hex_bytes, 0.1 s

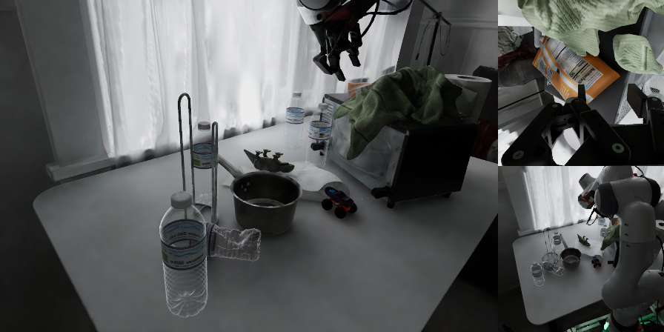R 266 119 846, 58 77 26, -68 63 -36, 52. Camera 412, 2 43 90, 100 -4 0

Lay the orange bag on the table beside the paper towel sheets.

76C8008848C984F853672
